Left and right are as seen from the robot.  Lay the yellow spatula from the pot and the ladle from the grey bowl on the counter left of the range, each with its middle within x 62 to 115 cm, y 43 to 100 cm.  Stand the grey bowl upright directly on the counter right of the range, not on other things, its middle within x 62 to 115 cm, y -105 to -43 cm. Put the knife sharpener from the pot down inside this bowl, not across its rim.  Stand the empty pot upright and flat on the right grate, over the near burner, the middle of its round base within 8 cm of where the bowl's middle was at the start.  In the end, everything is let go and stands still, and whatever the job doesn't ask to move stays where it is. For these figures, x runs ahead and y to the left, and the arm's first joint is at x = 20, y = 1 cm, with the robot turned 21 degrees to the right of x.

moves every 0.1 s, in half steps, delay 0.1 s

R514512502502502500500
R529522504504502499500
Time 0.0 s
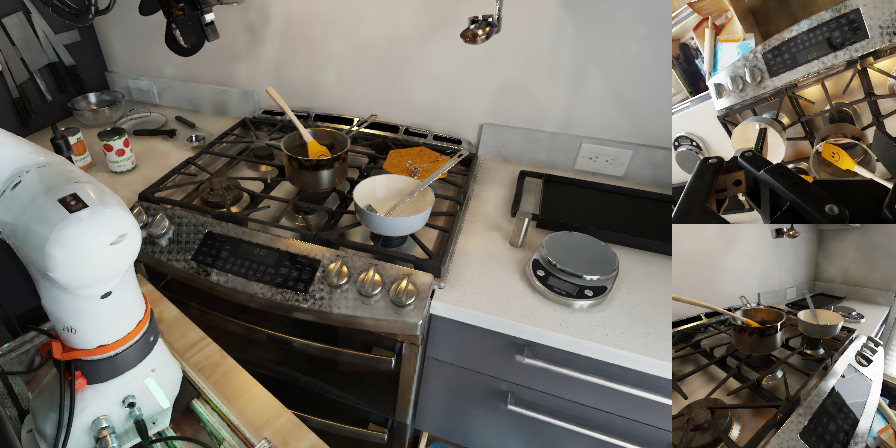C536 R446551440525596492434523572087e390498333

R562546512508504497500
R591564514511506494500
R619584517513508494500
R635596516515510492500
R642600518515510492500
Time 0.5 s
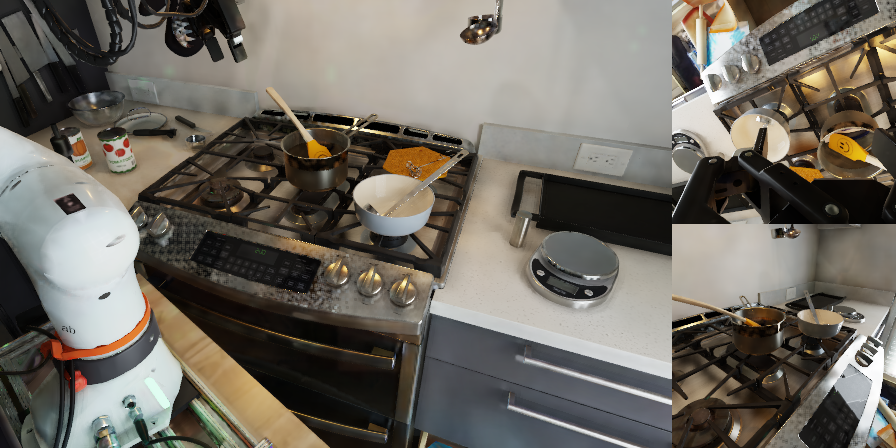C536 R456559443526596496437520575087e391497335

R644602519515508492500
R642602520515508492460
R642602522517508492460
R642602522517508492460
R640602522517508492470
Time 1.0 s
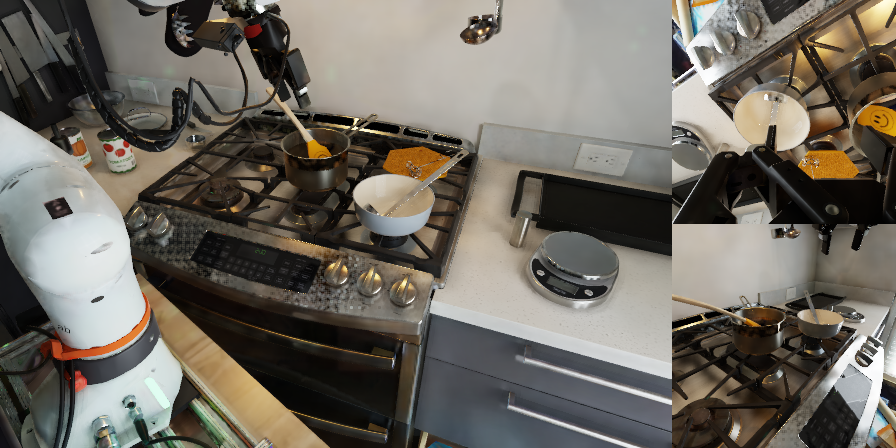C536 R484581447531595506444513582068e399493346

R640602524515508494480
R641604528515510494491
R643604529517510494500
R644606533517512494500
R634596535518510496500
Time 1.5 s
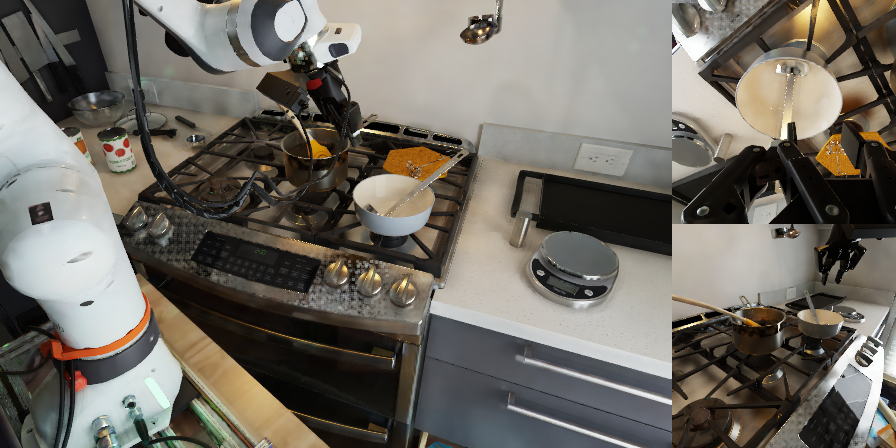C536 R507598450536592513448508585043e415490359

R626588538518510498500
R602566537514508498500
R583548531512506498500
R554524527508504499500
R535506522506502497500
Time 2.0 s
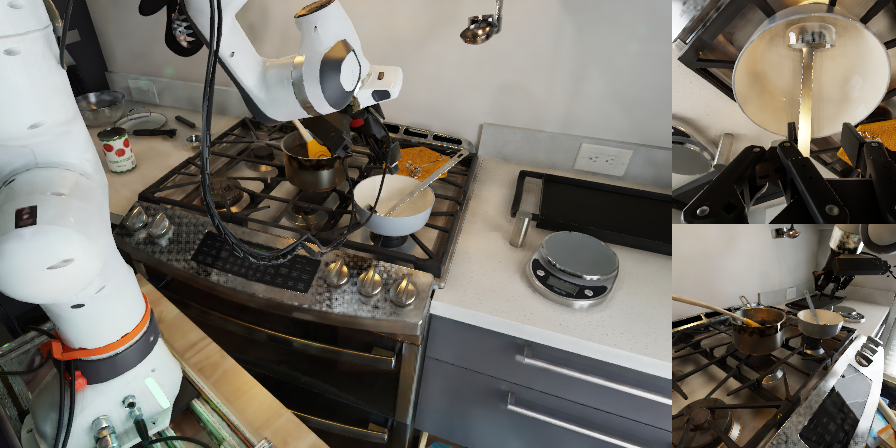C536 R527615452539590519453502588043e439494369

R522494515
R515490510
R513490506
R513490506
R511492505
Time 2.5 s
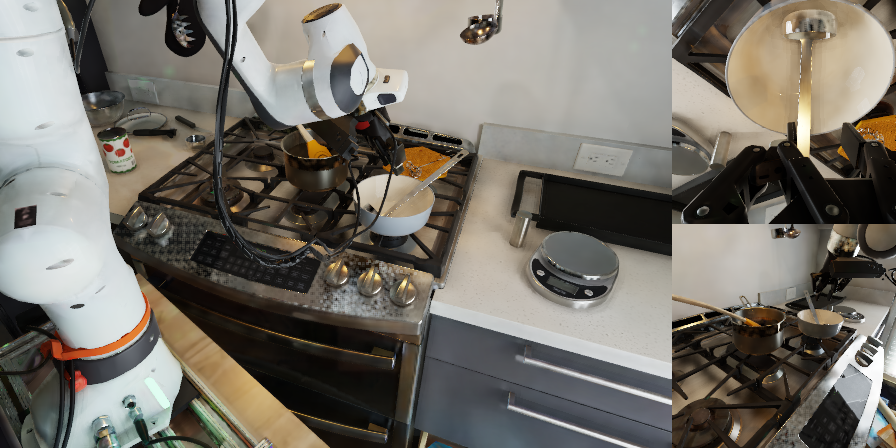C536 R530616455540590521454500589043e442495371

R508496503
R504500501
hold
hold
hold
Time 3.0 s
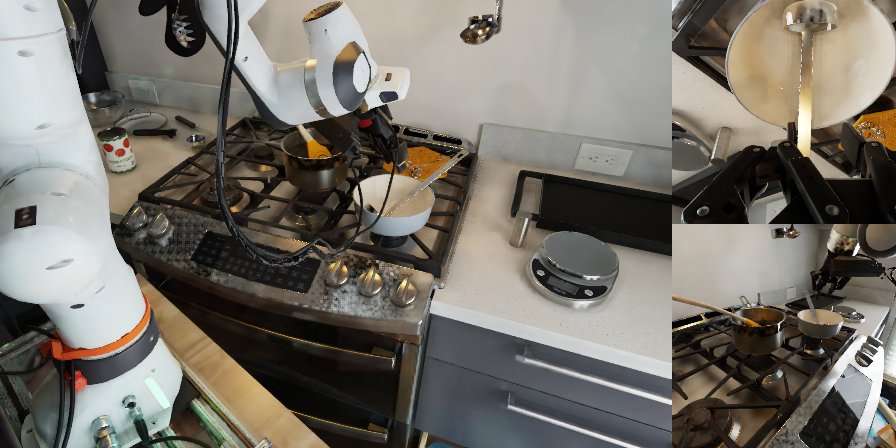C536 R531615455540589521454500589043e443495371

hold
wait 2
R506516503
R515534506
R526562513500498500500
R533584518
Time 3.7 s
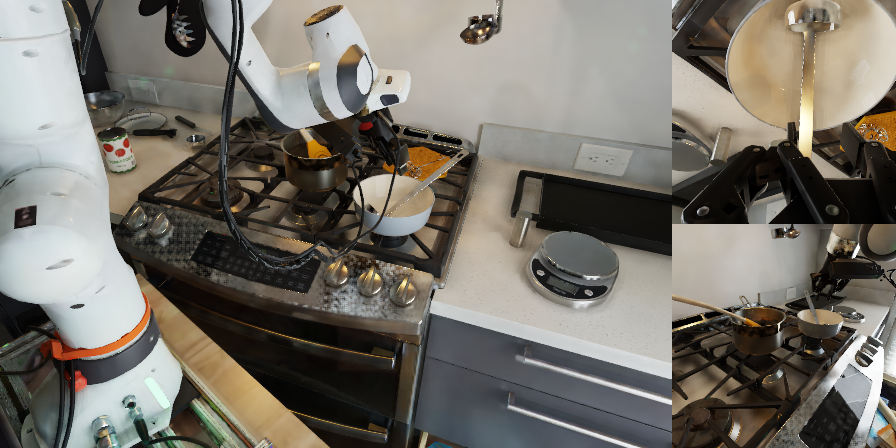C536 R532618455541589521454501589043e445496372

R533588524500496502500
R532584528
R528570529
R526556529
R524544527
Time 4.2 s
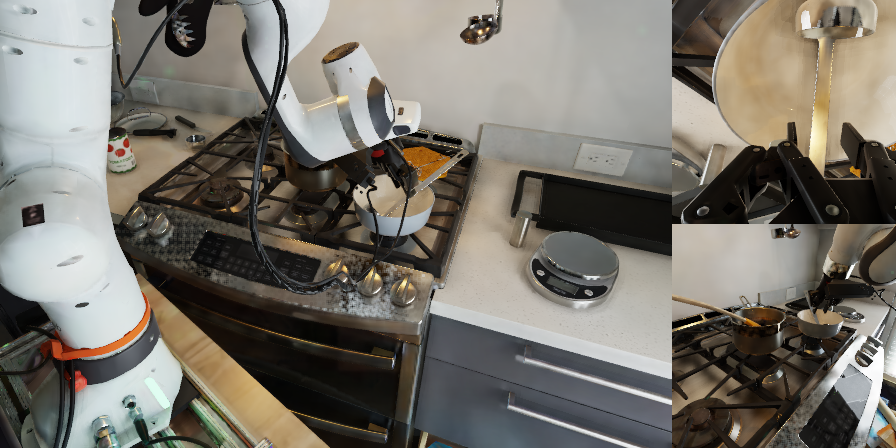C536 R538632456540589521452500588043e457503377

R522538525
R515524520
R510512515
R504502512
R501496510
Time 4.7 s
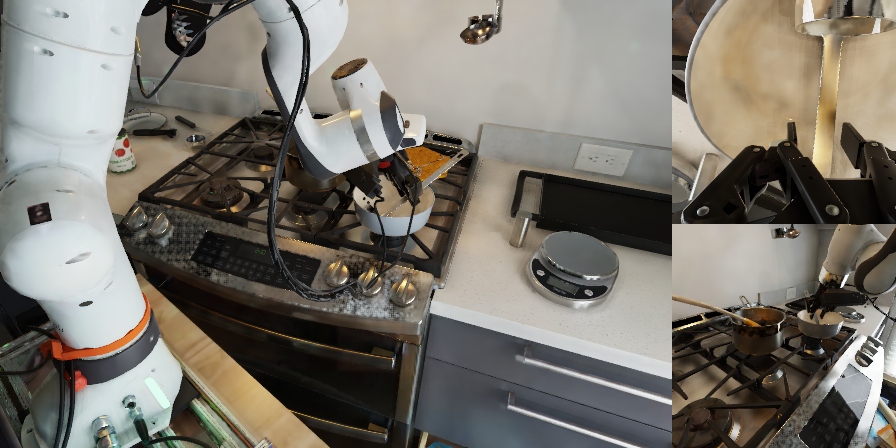C536 R541639459539589521452500588043e462508381

R499496508
R499496506
R499498504
hold
hold
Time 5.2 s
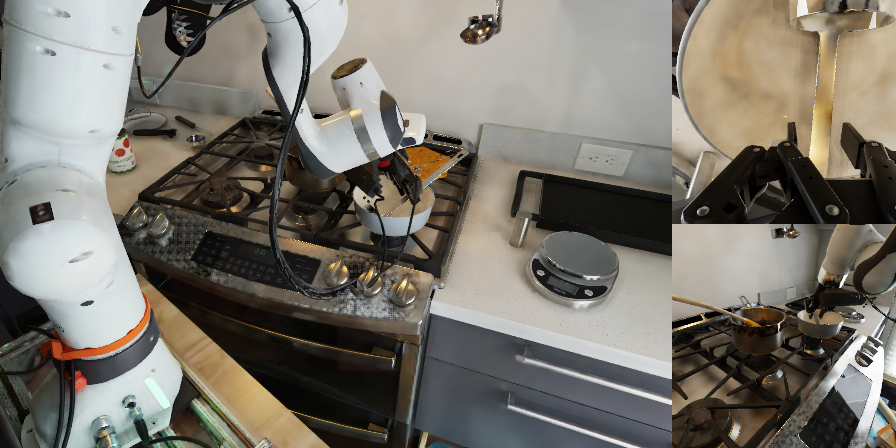C536 R541639460540589521452500588043e462508382

hold
hold
R500498500500500500460
R500498500500500500460
R500498500500500500460
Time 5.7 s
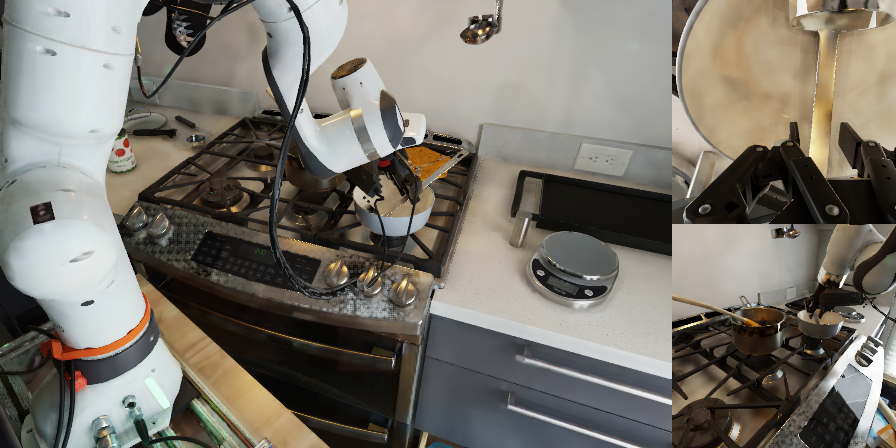C536 R541639460540589522452500588034e462508382

R500498500500500500471
R500500500500500500481
R500500500500500500484
R500500500500500500484
R500500500500500500484
R500500500
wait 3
R500476500
R502454502
R496424503495500509490
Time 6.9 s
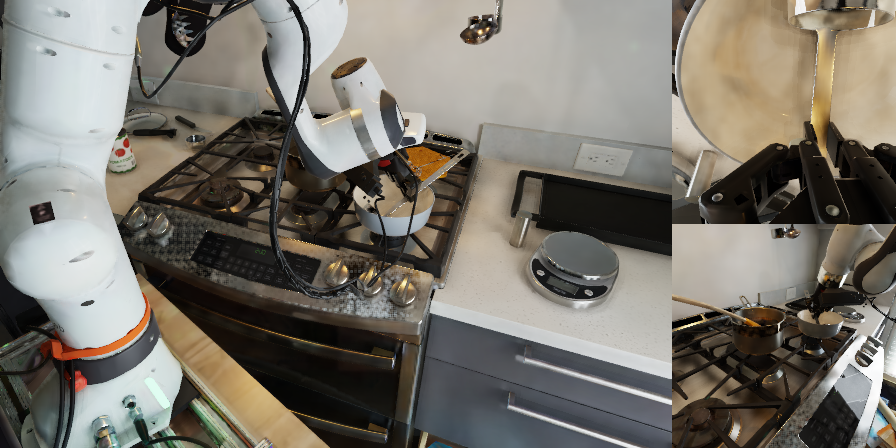C536 R541638460540589522452500588015e462507381

R488402498490498515490
R469376492481498527490
R450360490474496534490
R415366499472490536490
R386378509475484538490
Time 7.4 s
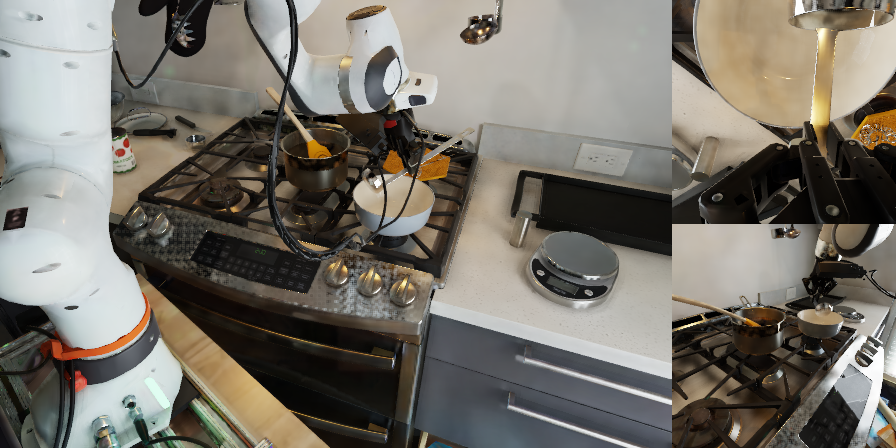C536 R539619463529594516455499589015e456501375

R352420522479476527490
R332454528486470518490
R321484532489468511490
R312500527491468509490
R309504521491468507490
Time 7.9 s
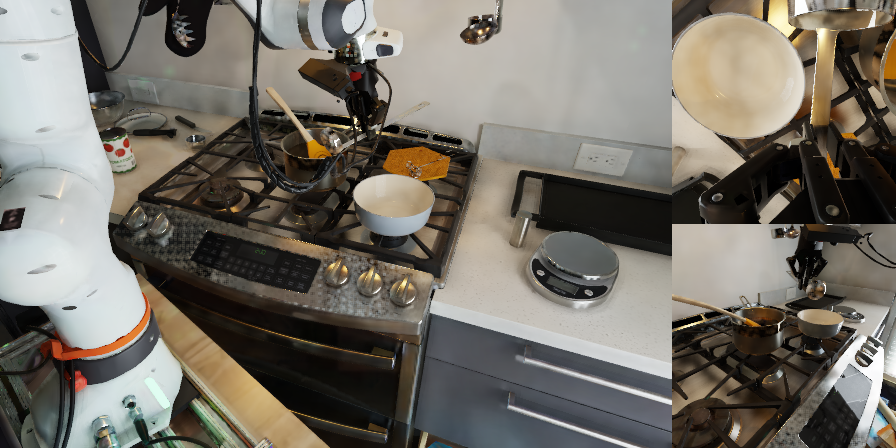C536 R514606473516598512443499582015e443496374

R311502519491468505490
R317498518490468503490
R319498518490468503490
R321498518490470503490
R323500517492470503490
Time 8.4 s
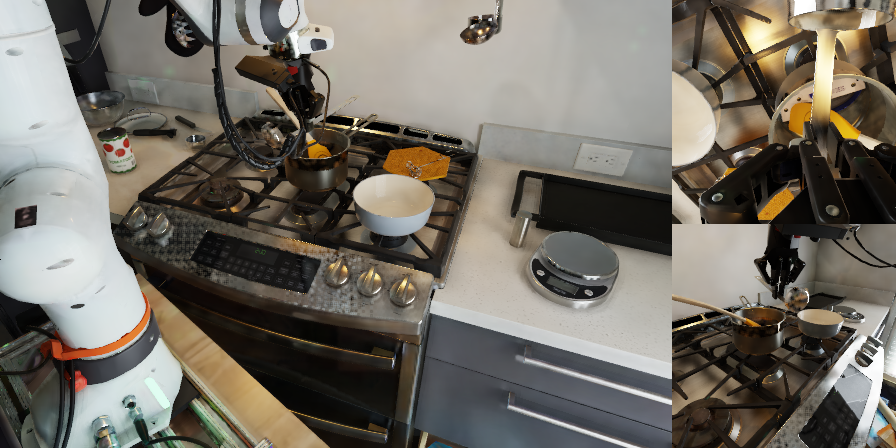C536 R479606484512599512428500569015e432494375

R325500519492472503490
R325502519490474503490
R327502521490474503490
R330502527490474501490
R333500532490474501490
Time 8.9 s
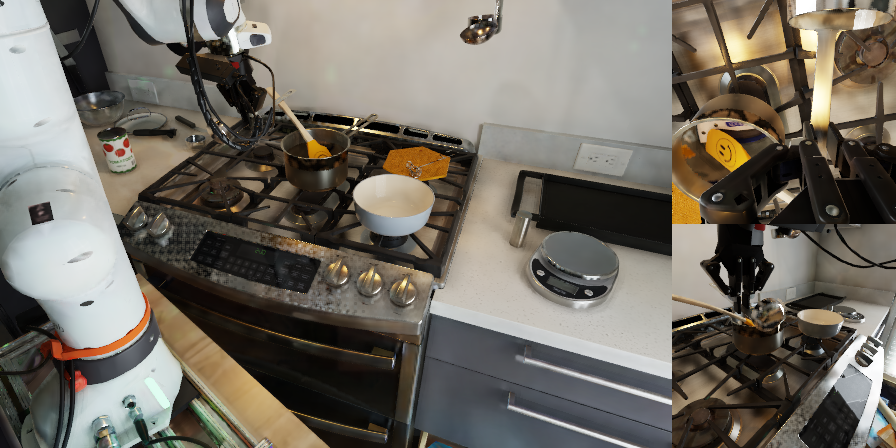C536 R445606492508599513416500554015e426494376

R332502540490474503490
R333506546491472505490
R333508548491472505490
R331508551489472508490
R331508553489474508490
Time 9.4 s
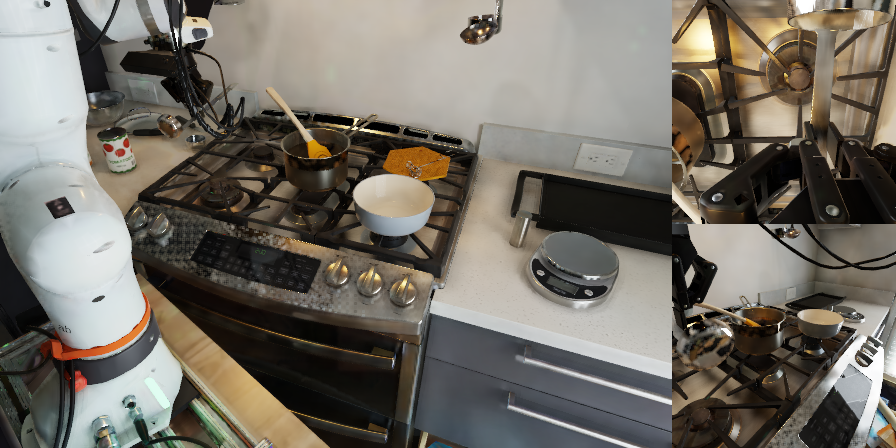C536 R413606500507599513407502537015e427496383

R330508555489474506490
R330508555489474506490
R346510553488476504490
R363510548488478504490
R400510537488484504490
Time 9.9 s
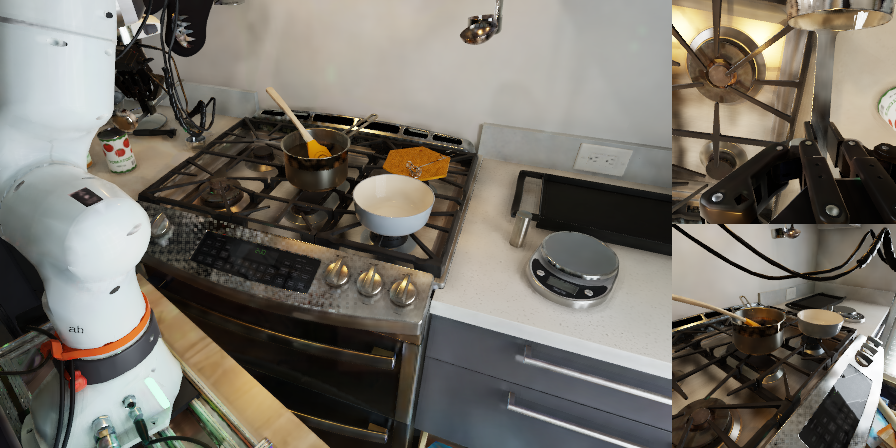C536 R381606510503599513402500520015e429504398

R429510530490488501490
R464506519492492501490
R485502510492496499490
R496500503494498499490
R500498498494498497490
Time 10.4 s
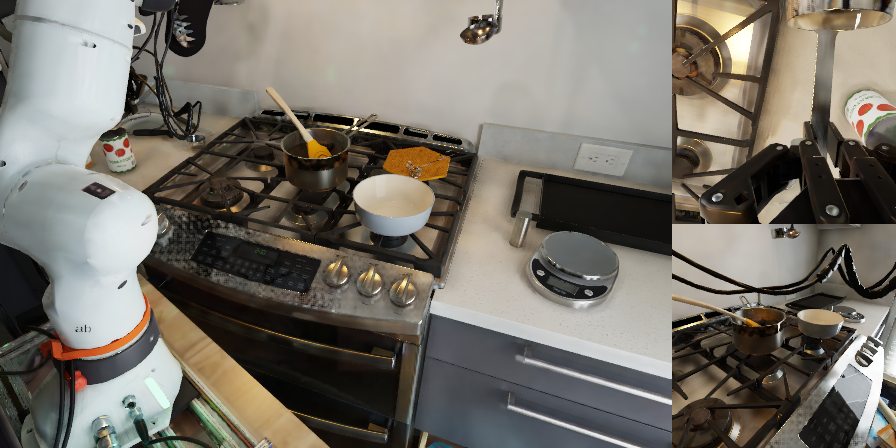C536 R369608515500599511401499515015e427511407

R499498494494498497490
R499498492494498497490
R497498494
R499498496
hold
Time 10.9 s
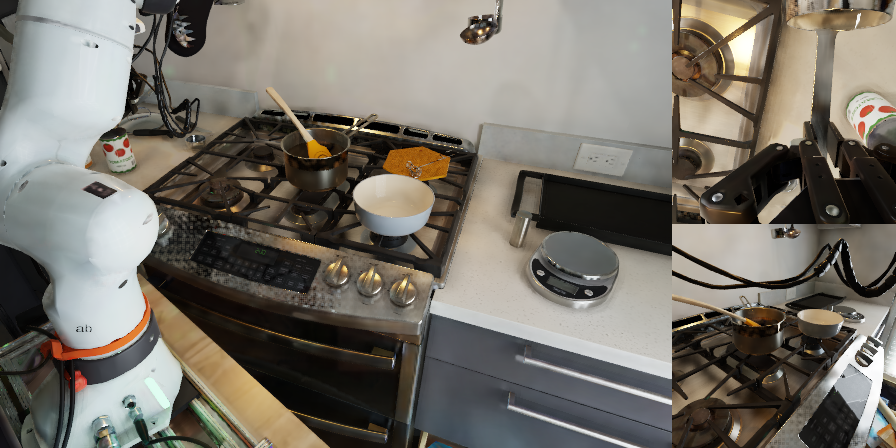C536 R369607515501600509401500515015e427512408

hold
hold
hold
hold
hold
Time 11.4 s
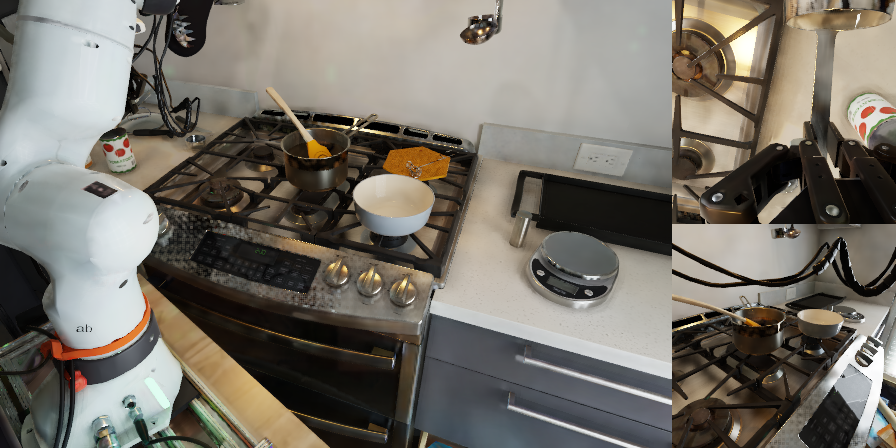C536 R369607515502600508401501514015e427512408

hold
R494518503498504502490
R493536507496508503490
R488574516492516503490
R481604523490524503490
R477630527488530504490
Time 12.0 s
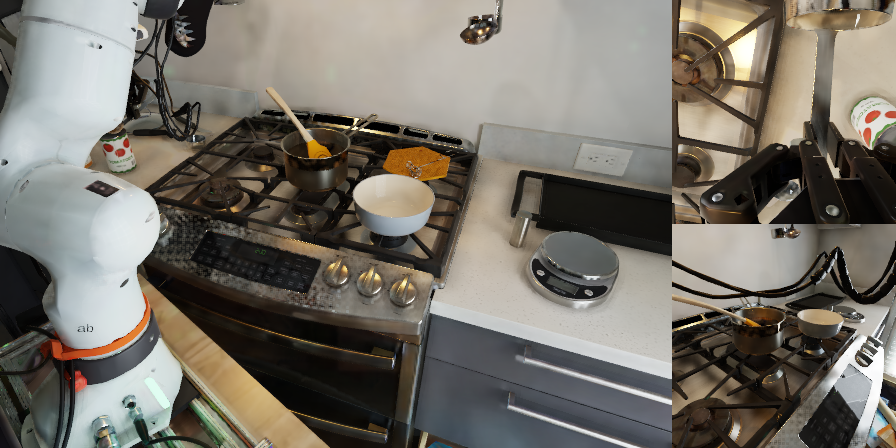C536 R369613515502600505401501516015e426515411

R476644531488530504490
R480648531494522503490
R484648532500516502490
R488638530504510501490
R489628526506508501490
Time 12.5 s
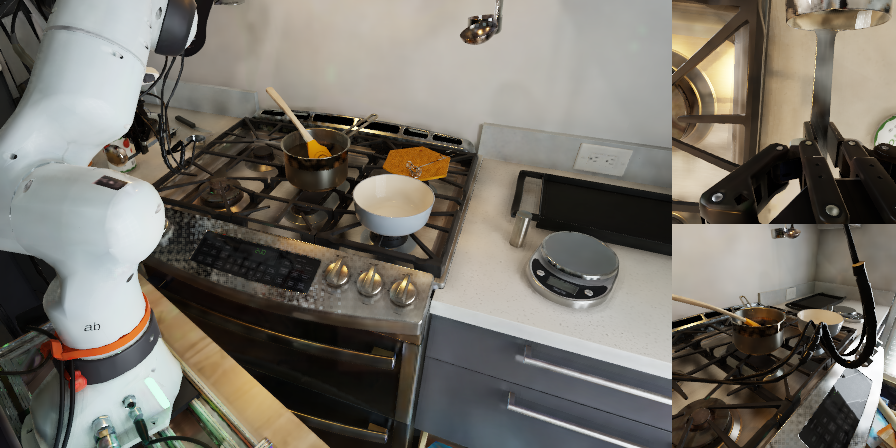C536 R367637516501600497404502527015e424528421

R491600521508506501490
R491578521508506501490
R490556519508506501490
R492542519508506501490
R492526519508506501490
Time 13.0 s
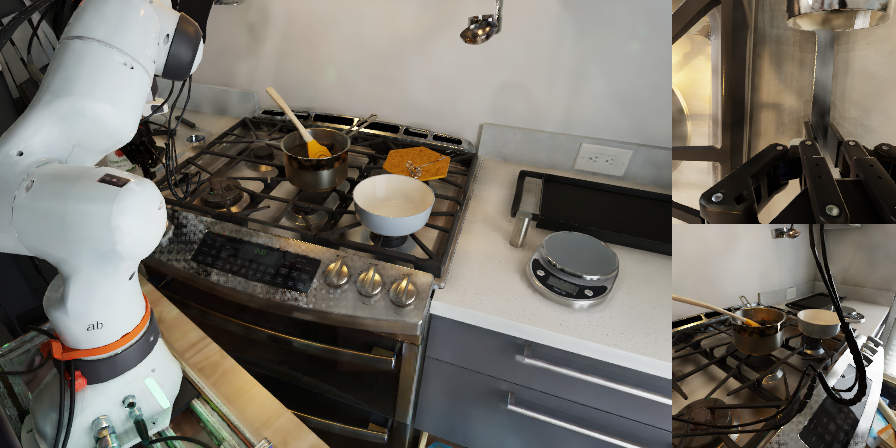C536 R367658517500600496404502528015e422539427

R492514517510506501490
R492506517510506501490
R500500500500500500490
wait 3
R500500498500500500520
R500500498500500500520
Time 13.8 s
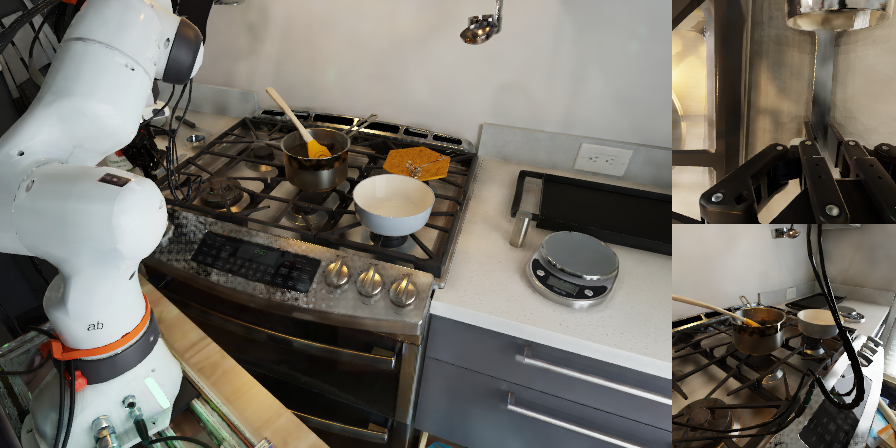C536 R367660517500600496404502528015e422541428

R500500498500500500520
R500500500500500500511
hold
hold
hold
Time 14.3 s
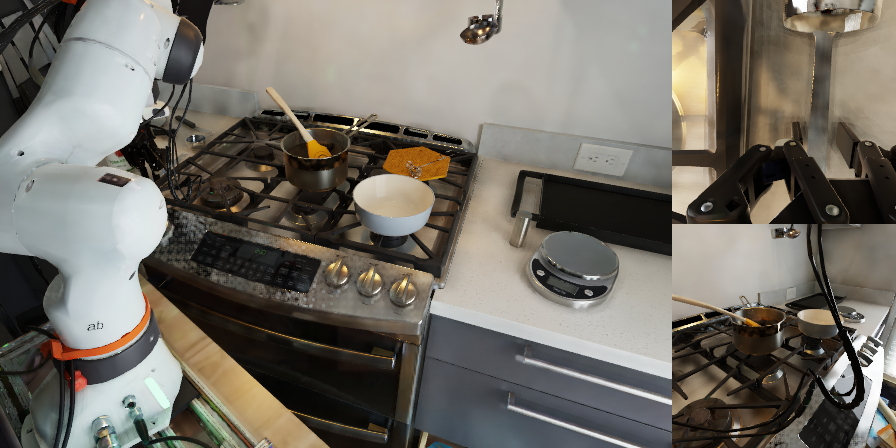C536 R367660517500600496404502528035e422541428

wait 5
R500476500
R500454502
R500410502
R502372500
R526352495502494502500
R553348489506486501500
R592366478512478502500
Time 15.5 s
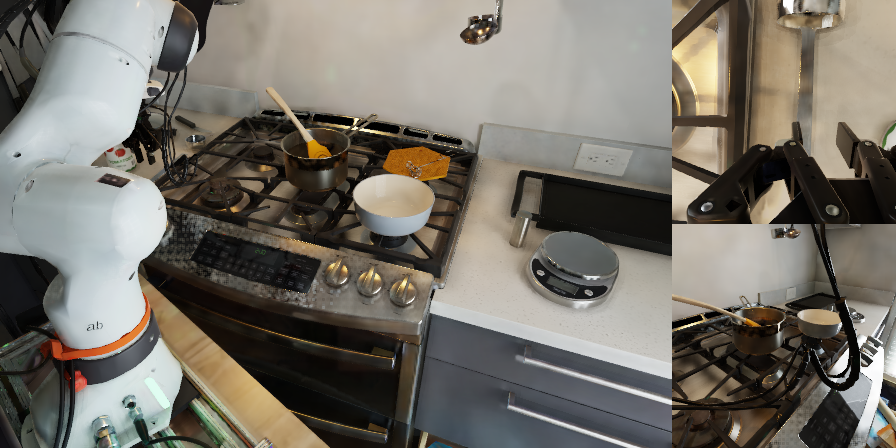C536 R367643520499600497404500526035e423533424

R622386464514470502500
R639402453517466504500
R643412449521464503500
R644422447523464503500
R646430444523462503500
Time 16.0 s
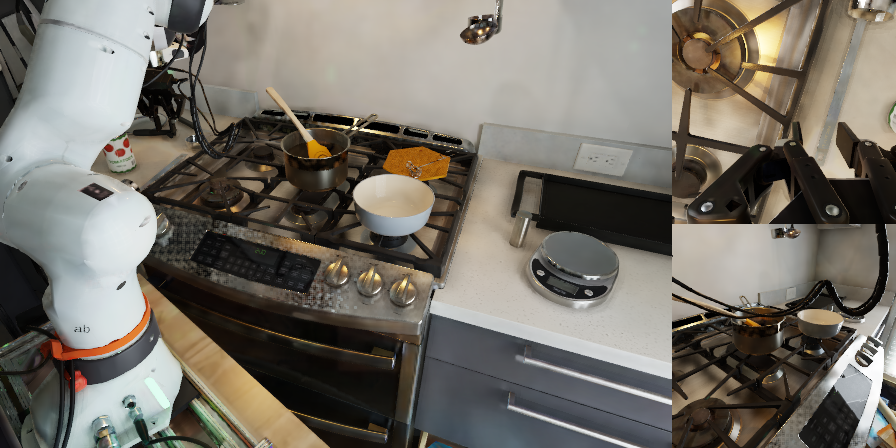C536 R388621520495600505400495507035e434517411

R648444446525462503500
R650454448524462501500
R653468450526462501508
R653478452526462501508
R653488454524462501505
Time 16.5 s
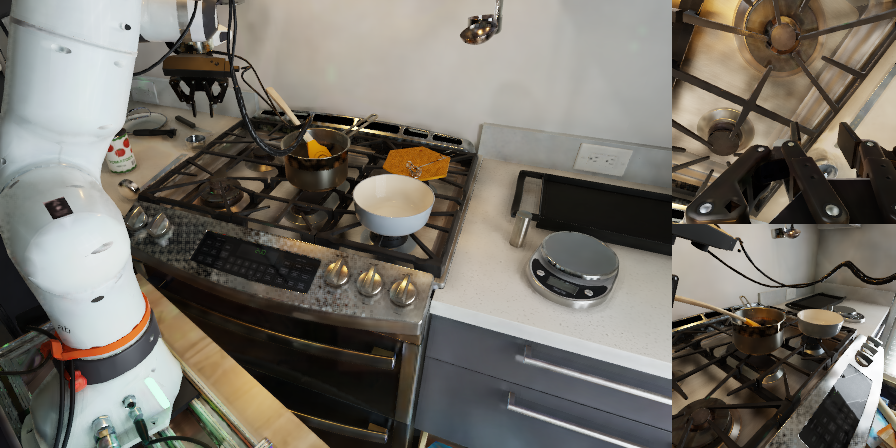C536 R417610515487598517402490482041e444506394

R653494455524462499500
R650496460524464501500
R649496464526464501500
R645496471527464503500
R642496477527464505500
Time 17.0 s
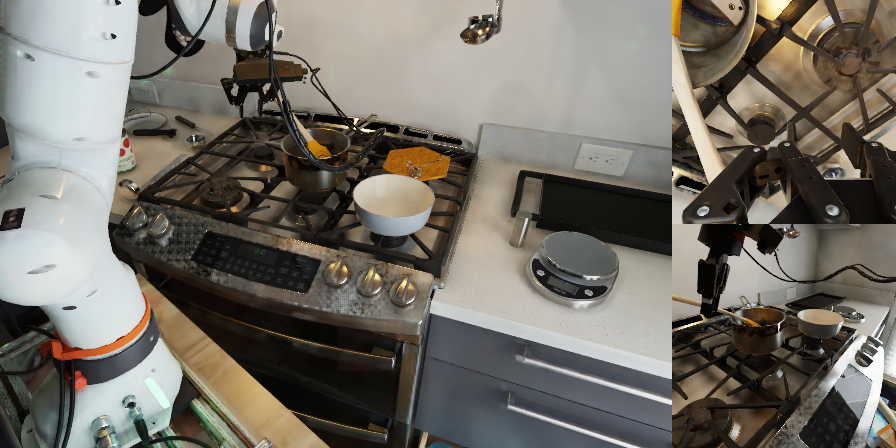C536 R448608509480595525410492458043e454504382

R639496482527462507500
R638492488527462508500
R628488493524464511500
R618486494522466511500
R591484500517474510500
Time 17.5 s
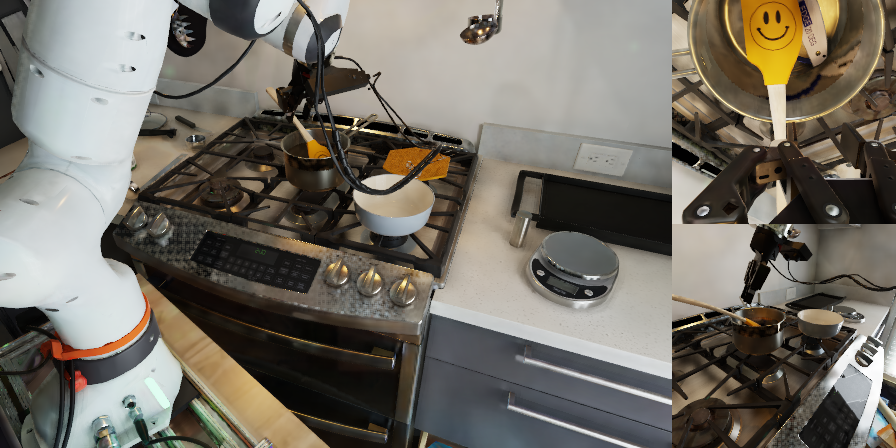C536 R477609503471590532422497438043e469509374

R569486503515480506500
R537488505510486503500
R517488506506492499500
R504490503504494497500
R502490502
